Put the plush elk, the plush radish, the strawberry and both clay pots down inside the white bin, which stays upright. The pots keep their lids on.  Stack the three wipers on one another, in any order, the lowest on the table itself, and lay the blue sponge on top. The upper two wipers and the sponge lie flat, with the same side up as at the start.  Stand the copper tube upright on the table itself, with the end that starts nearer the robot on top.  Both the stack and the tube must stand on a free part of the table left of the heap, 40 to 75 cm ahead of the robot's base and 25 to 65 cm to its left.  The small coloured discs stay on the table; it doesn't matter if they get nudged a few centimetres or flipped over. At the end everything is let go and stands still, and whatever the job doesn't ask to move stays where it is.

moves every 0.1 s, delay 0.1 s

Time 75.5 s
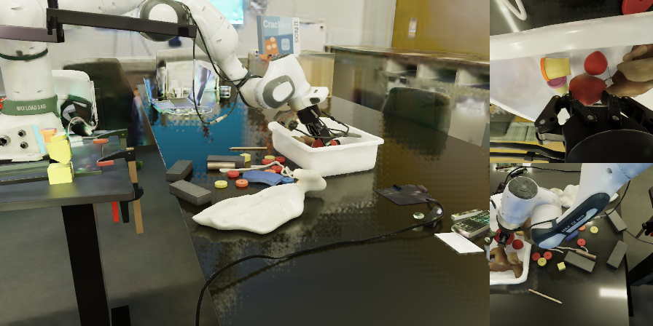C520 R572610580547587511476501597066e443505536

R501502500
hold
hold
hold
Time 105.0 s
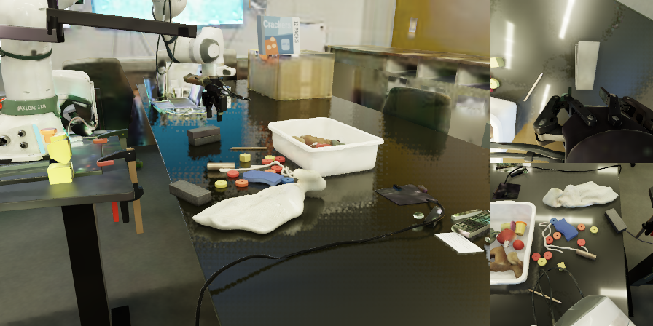C520 R473599649499600500441500581069e419471562

R487479406502526499500
R487492397503528499500
R485495395502528499500
R483492396502528499500
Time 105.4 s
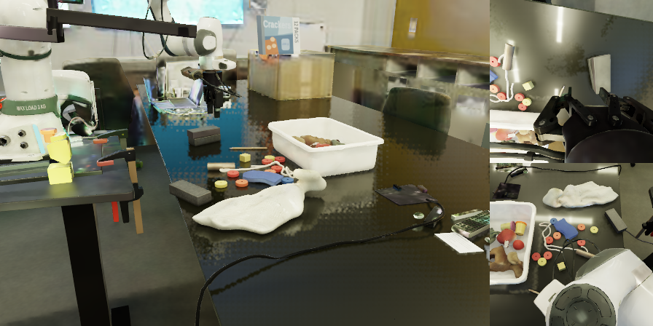C520 R473593627500600501462499593069e416455552

R482489399502528499505
R482487401502528499505
R483486402502528499500
R483486403502529498500
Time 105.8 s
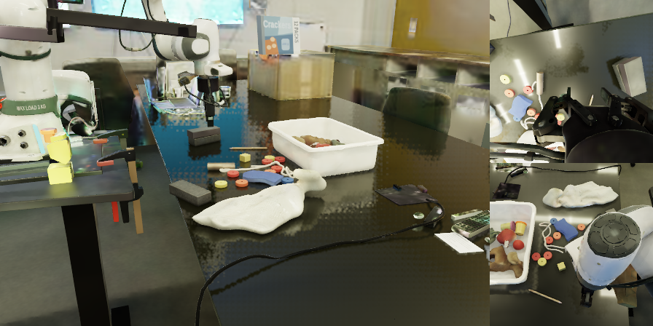C520 R471594598501600501489499599074e413445542

R484487404502529498500
R484488405502528498500
R484488407502527498500
R485488407502526498500
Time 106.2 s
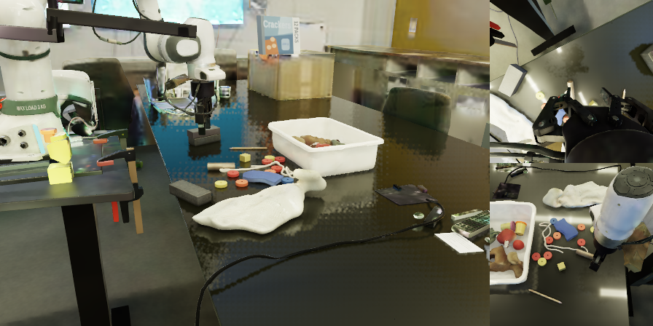C520 R469594570501600501516499599074e410438533

R486488408502525498500
R487489408502523498500
R487489408501523497500
R488489408501522497500
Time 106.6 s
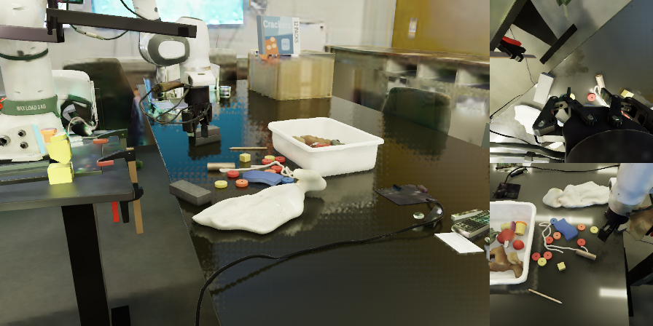C520 R466593543501600500541499591074e407433523

R488490414501522497505
R488491419501522498505
R491493439501519500505
R494496457500515501500
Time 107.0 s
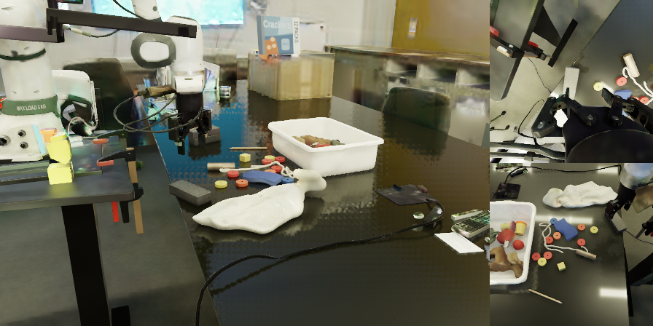C520 R464593517501600500562500579079e406431515

R495496478500509501500
R495496492501505501500
R496496498501503500500
R497496500
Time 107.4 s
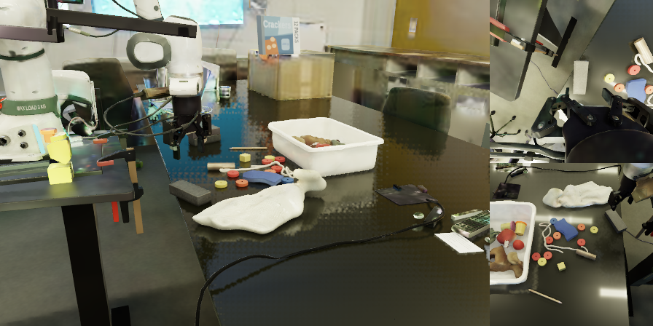C520 R464593509500600499569501573080e406431512

R497496500
R497496500
R497496500
R497496500
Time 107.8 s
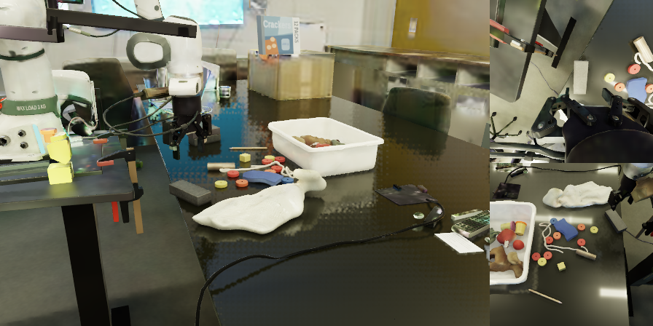C520 R464593508500600499570500571080e406431512

R496496500
R496497500
R497498500
R498499500
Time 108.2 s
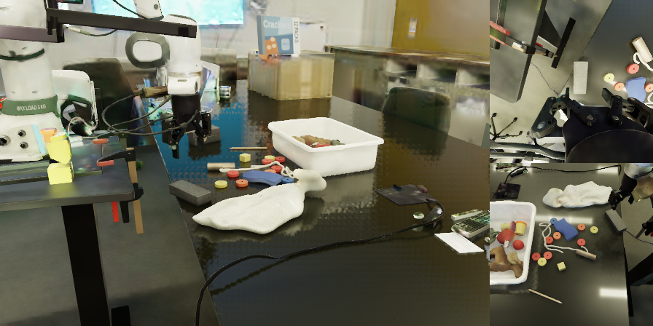C520 R463592509500600500571500571080e405431512

hold
hold
hold
hold
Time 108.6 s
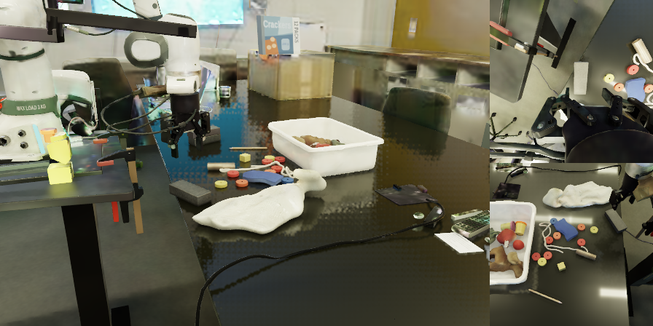C520 R463592509500600500570500571080e405430512

R504517498500499499500
R507532497500498498500
R507551497
R507566496499500498500
R507567497
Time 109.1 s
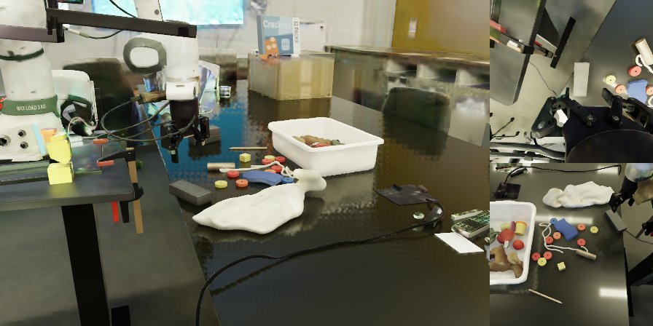C520 R462597509501600501569499572080e410434511

R508563498
R509553500
R510544500500501499500
R510534500
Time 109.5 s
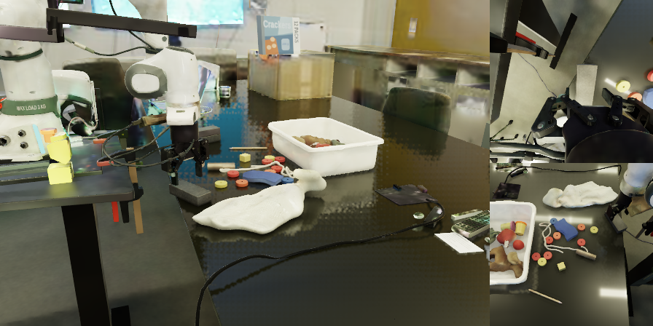C520 R462611508501600500569500572080e423444511

R509527500
R506518500500502499500
R502512501500502500500
R502508501
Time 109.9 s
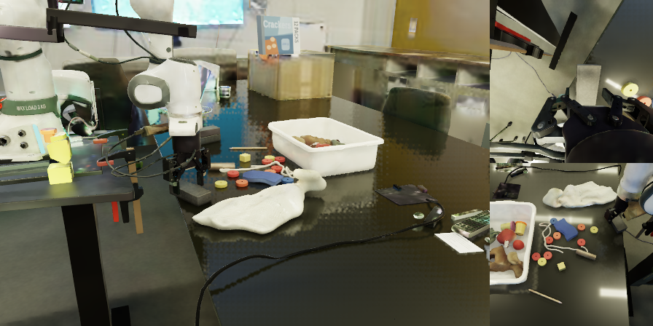C520 R462618508500600500570500572080e429450511

R502507501
R502507501
R502507501
R502507501
R502507500
R503506500
R503506500
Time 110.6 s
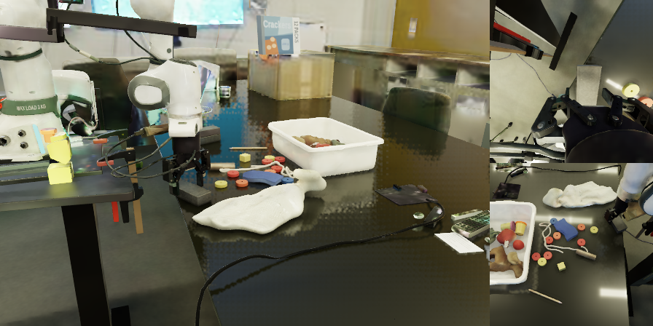C520 R462618508499600500570500572080e429450511

R503504500
R502502500
hold
hold
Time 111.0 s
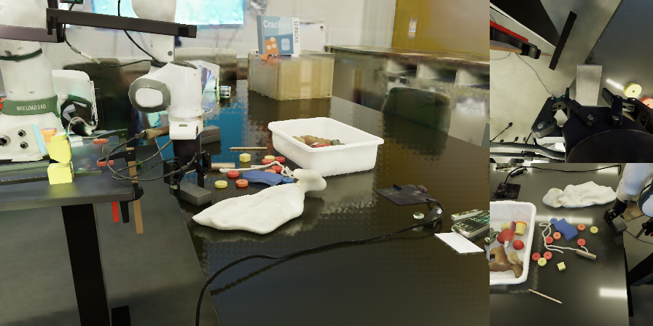C520 R462620508500600500570500571080e430452511

hold
hold
hold
R500499500500500500460
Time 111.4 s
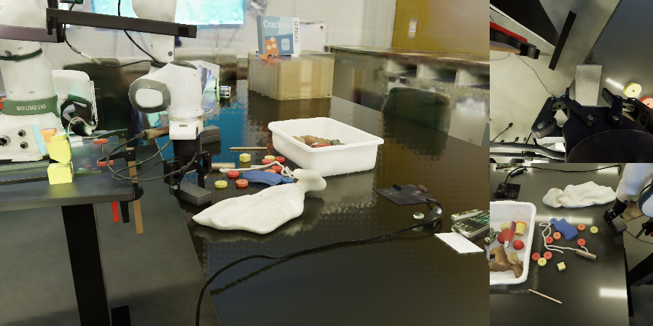C520 R463620508500600500571500571080e430452511

R500499500500500500460
R500499500500500500460
R500499500500500500460
R500499500500500500460
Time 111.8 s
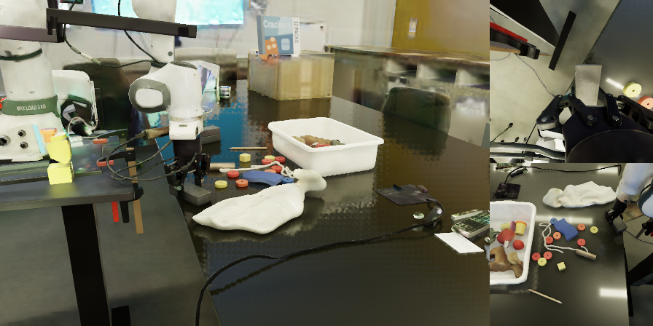C520 R463620508500600500571500571053e430452511

R499499500500500500460
R499499500500500500460
R499499500500500500460
hold
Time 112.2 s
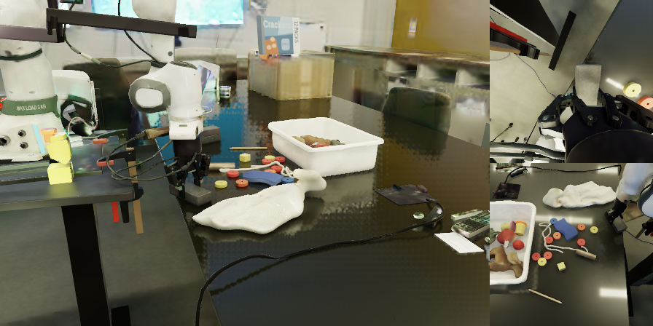C520 R463620508500600500571500570050e430451511

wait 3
R496481501500501502490
R493463501500502503490
R492440506500500503490
R492422511500498502490
R492427536500490502490
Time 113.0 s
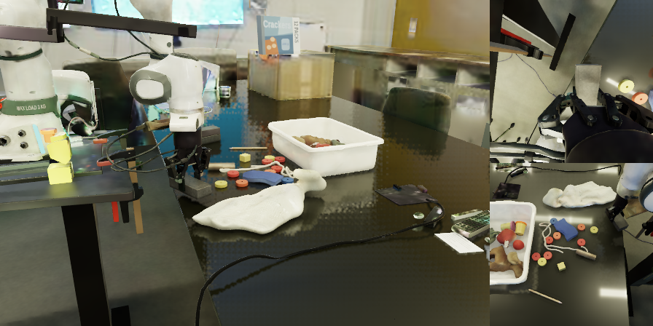C520 R463612509499600500572500570050e424445512

R491439559500483502490
R490462579499478502490
R492481588499475502490
R493494588498473503490
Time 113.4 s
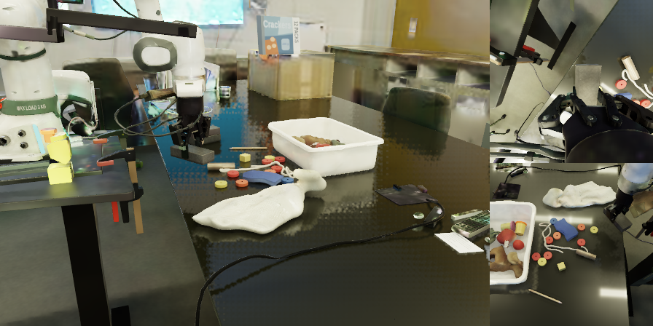C520 R463595526499600501559500581050e408433518

R497501586498472503490
R501501584498471503490
R503502583498470502490
R504502583498469502490
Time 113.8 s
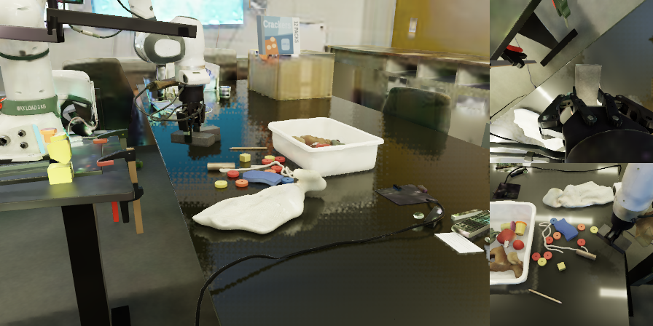C520 R461593554499600500533500594050e405433527

R504501583497468502490
R504501584497468502490
R504501585498468502490
R504501586498468502490
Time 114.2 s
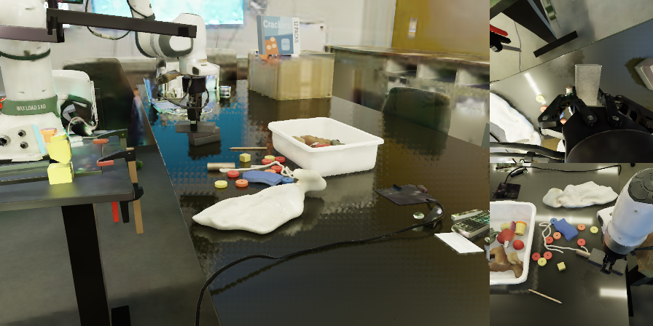C520 R461590579499600499504501600050e405436535

R504502586498469502490
R504502586497469502490
R504503587497470502490
R504503588498470502490
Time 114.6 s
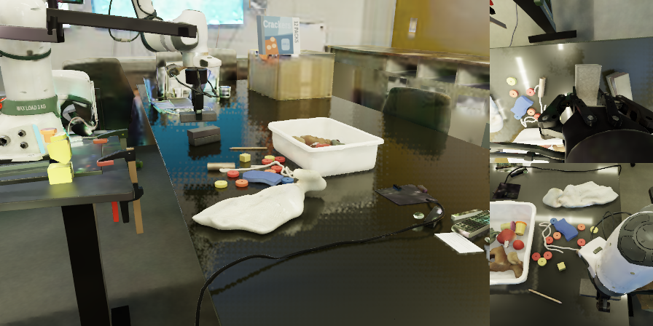C520 R461587605499600499474501597050e407440542

R505504589498470501490
R506514588498471501490
R507525586499472500490
R508545565500480499490
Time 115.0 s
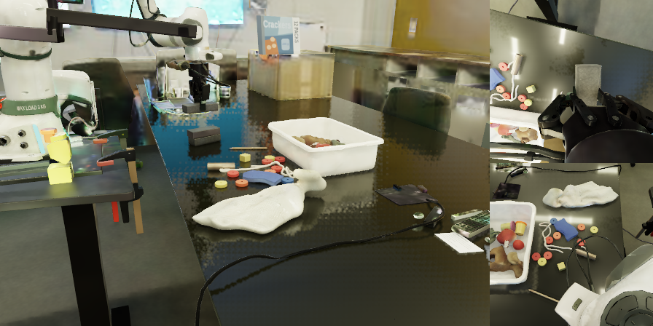C520 R461585631500600499449501586050e410448551

R509561544501487499490
R510561524500494499490
R511553514501498498490
R511537509
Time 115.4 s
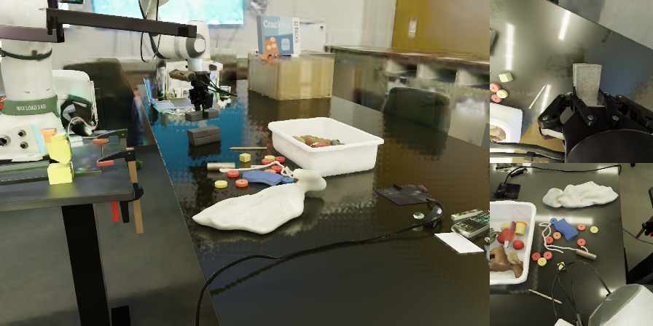C520 R461596643501600501440500580050e414460559

R508525508
R503513503499498500490
R499506498498498501490
R499505498497498501490
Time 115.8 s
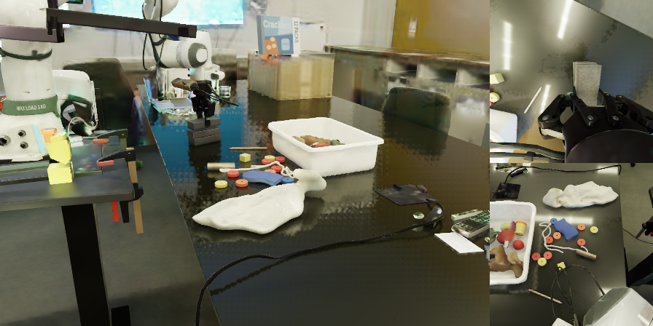C520 R462604644501600502441499580050e416466562

R499505498497497501490
R499505498497497501490
R499504498498497501490
R499504498498497501490
R499504498498497501490
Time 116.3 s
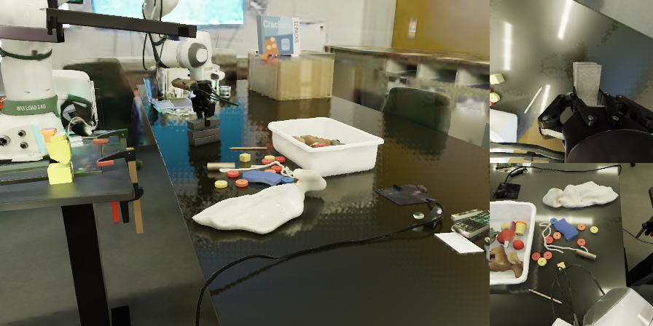C520 R462604643501600502440499580050e416466562

R499504499
R500504500
R500504501
R500504502
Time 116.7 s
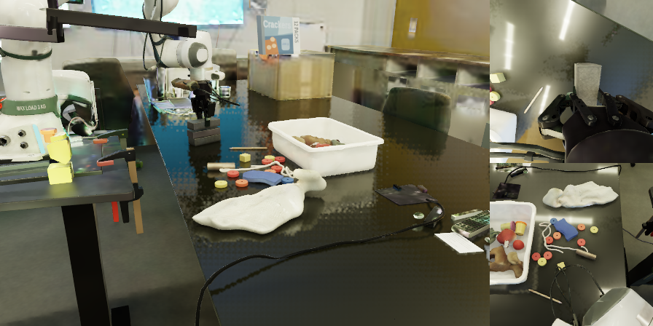C520 R462604643500600500439500579050e416466562

R500503502
hold
hold
hold
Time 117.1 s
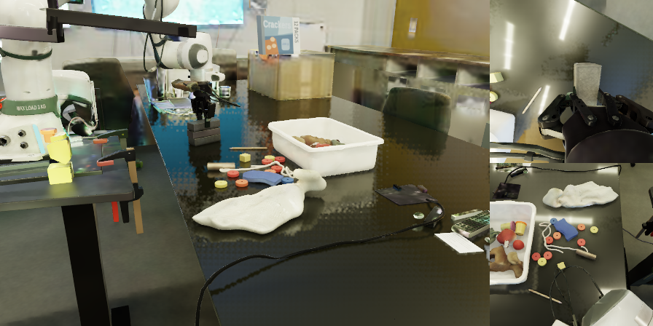C520 R462605643500600500438500579050e416467563

hold
hold
hold
hold
R499499499500500500520
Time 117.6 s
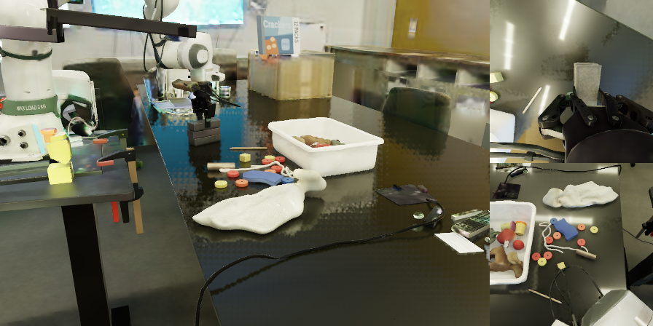C520 R462605643500600500439500579050e416467563

R499499499500500500520
R499499499500500500520
R499499499500500500513
hold
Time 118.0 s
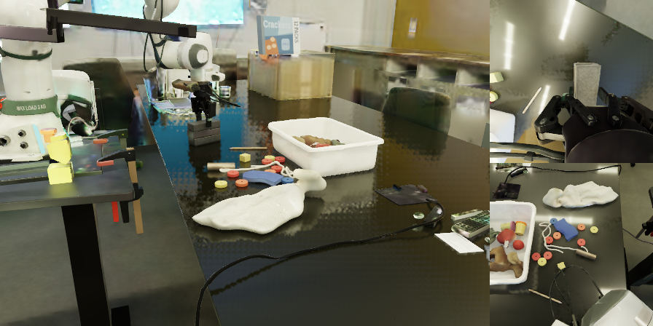C520 R462605643500600500439500579067e416467563

hold
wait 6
R497482495499500501500
R494465491498499503500
R498446486499501502500
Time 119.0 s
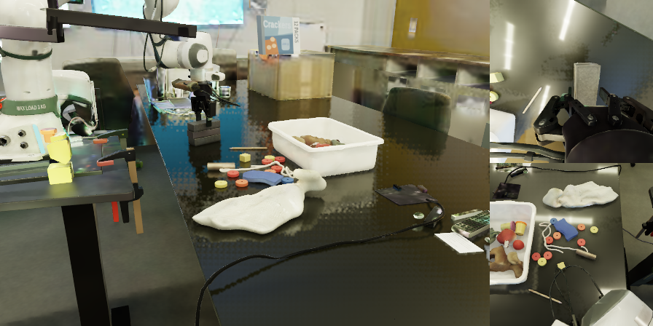C520 R462604643499600500439500579069e416465562

R502433482500503501500
R514445464502510499500
R524462446503516499500
R532485431503520499500
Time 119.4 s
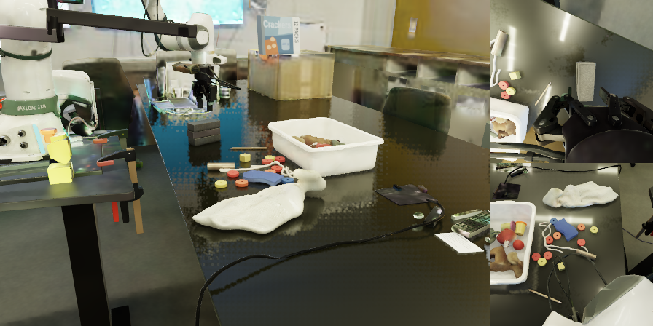C520 R465588639499600500442500582069e413456556

R537500425503523498500
R537507425503522498505
R534507427503521498505
R533505430502519498505
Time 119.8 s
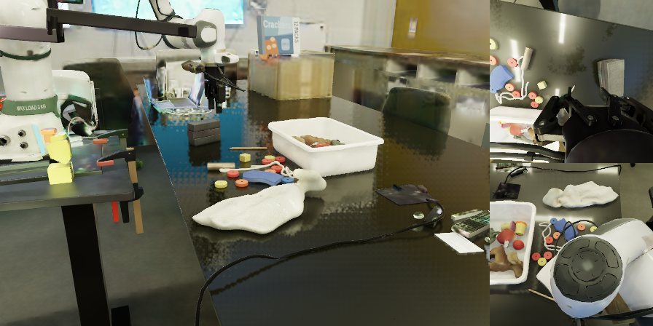C520 R477587616500600501459499591072e414448547

R533502431502518498500
R534502433502518498500
R535504433502517499500
R537507434502517499500
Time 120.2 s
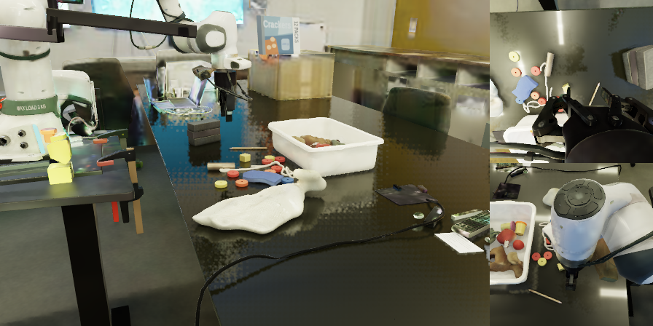C520 R487589593501600501477499597075e417446539

R540509435502516500500
R542510436501516500500
R544511437500517501500
R544511437500517502506
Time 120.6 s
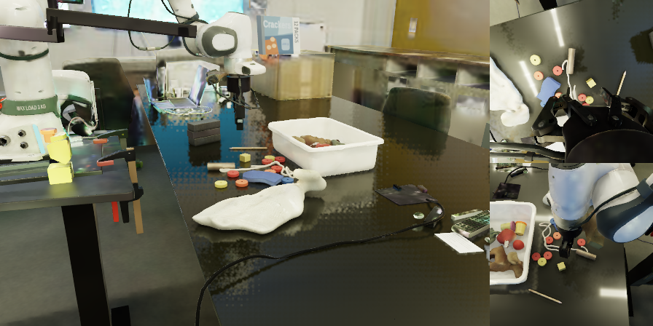C520 R498590570500600501495499600075e421446532

R544511438500518503506
R542511441500517503506
R540511444500517503500
R531509459500513500500
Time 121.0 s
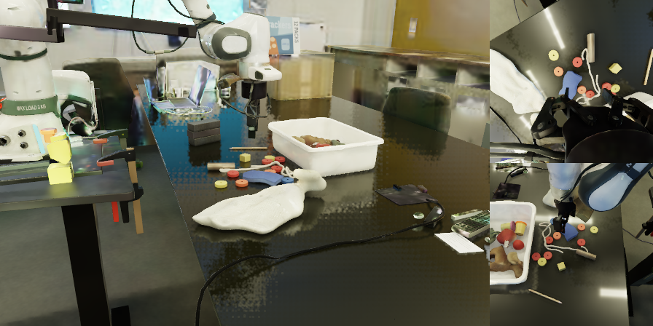C520 R509591549498600500515500599081e425448526

R523507472500510498500
R514506489500506498500
R510506499500503498500
R509506504
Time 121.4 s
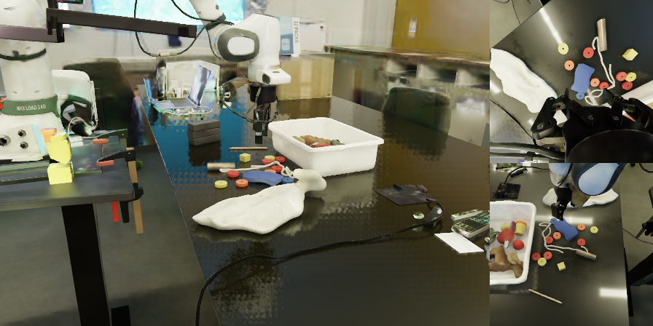C520 R514591539498600500523501597082e427449523

R509506504
R509506504
R509506504
R508506504
R506505503
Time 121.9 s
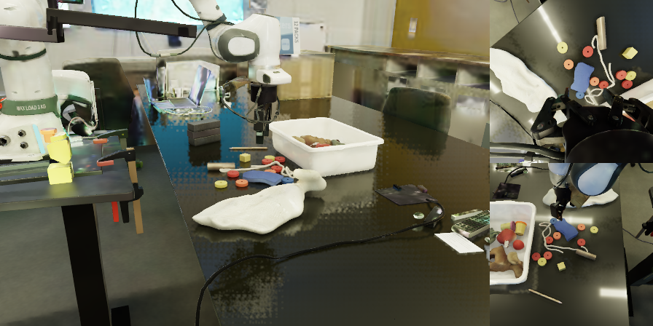C520 R515592539499600500524500597082e427450523

R504504502
R502502500
hold
R500498498
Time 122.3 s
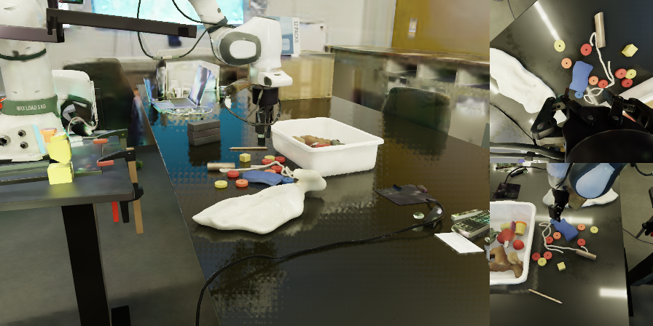C520 R516593540500600500525500597082e428451523

R499498498
R499498498
R498498499
R498498499
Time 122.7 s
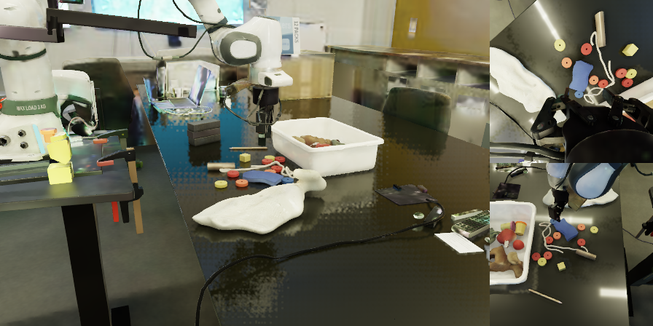C520 R516593540500600500525500597082e429452523

R498498499
R498498499
R498498499
R498498500
R498498500
R498498500
R503515501501498499500
R507531501501495498500
R507550501501495498500
R505565500501495498500
R506565501501497499500
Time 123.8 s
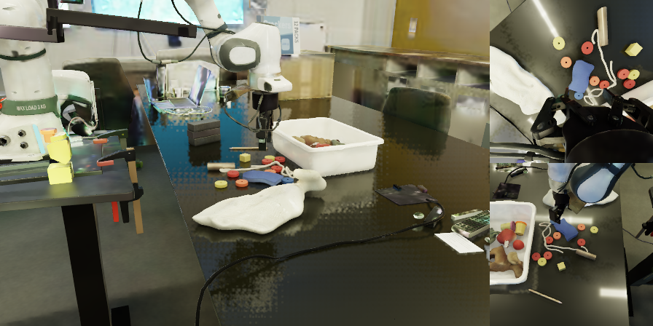C520 R516599540501600500524499597082e431454523

R508559501
R510547502500499499500
R511538502
R511528502
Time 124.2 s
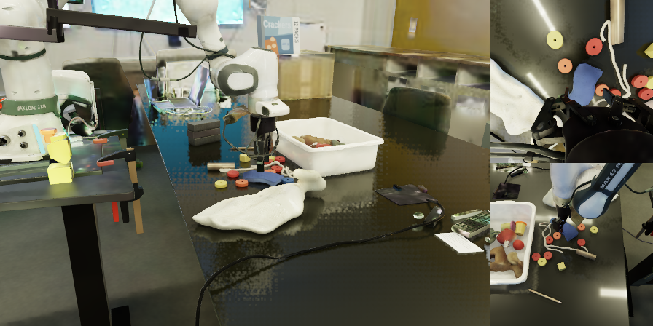C520 R515614540501600501523499597082e437464524

R510523502
R505515501500499500500
R499509499499499502500
R499507499
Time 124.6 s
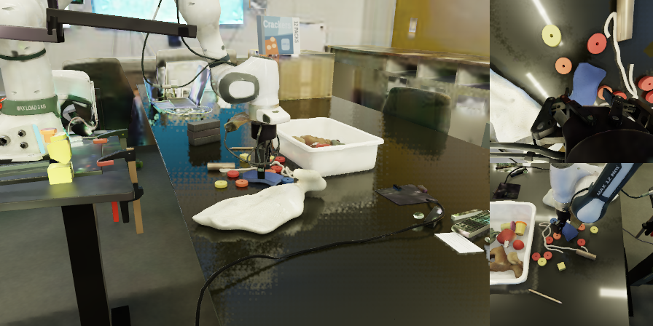C520 R516619540501600501523499597082e439468524

R500506500
R500506500
R500506500
R500506500
R500506500
R501505500
R502505500
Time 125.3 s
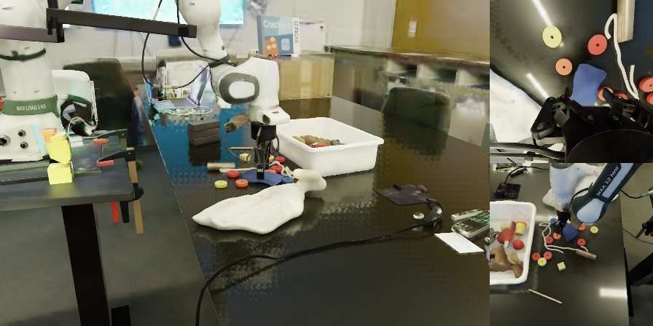C520 R515619540500600500523500597082e439468524

R502504499
R501502499
R501501498
hold
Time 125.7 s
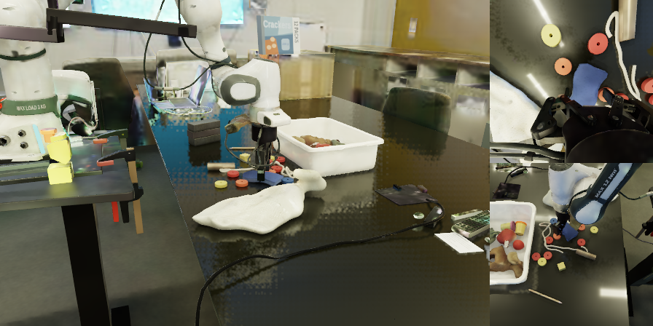C520 R516620540500600500523500597082e439469525

hold
hold
hold
hold
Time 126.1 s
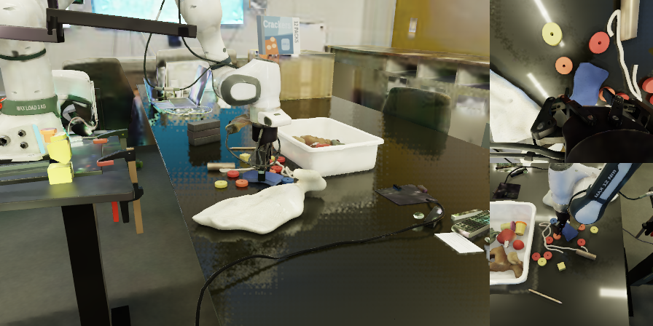C520 R516621540500600500522500598082e439470525

hold
hold
hold
hold
R499499500500500500460
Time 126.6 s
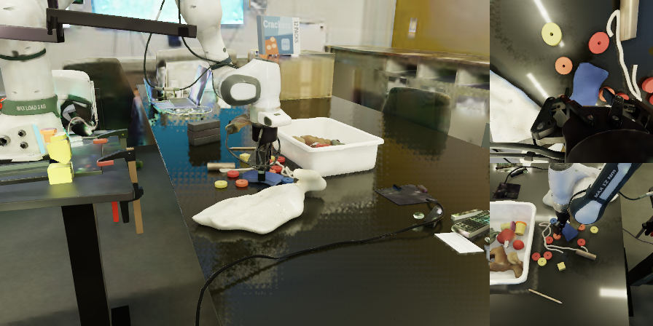C520 R516621540500600500522500597082e439470525

R499499500500500500460
R499499500500500500460
R499499500500500500460
R498501499500501500460
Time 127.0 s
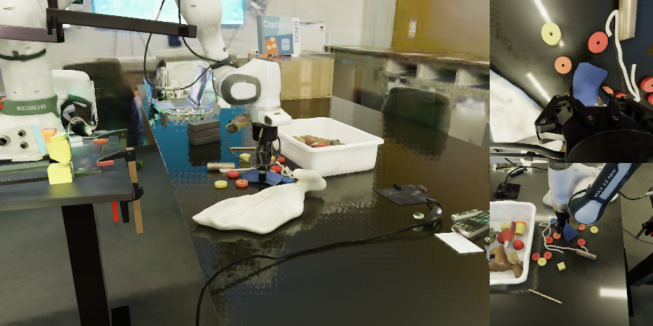C520 R516620540500600500522500597063e439469525

R498501499500501500460
R498501499500500500460
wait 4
R495482499499500501490
R490465498499500503490
R491441498
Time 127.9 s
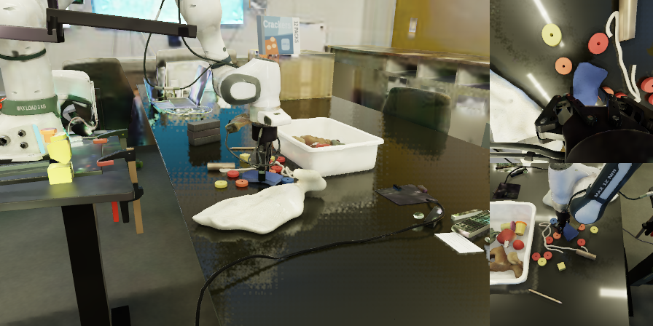C520 R515620540499600500522500597063e438468525

R493420500499499501490
R488415516499494499490
R479419530499489498490
R467443550500484498490
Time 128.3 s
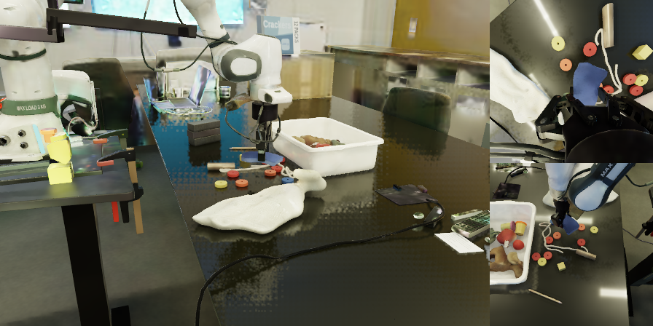C520 R515604540498600500522501598063e433458524

R459466564500480497490
R455482570500479498490
R457490572499479498490
R462491571499479499490
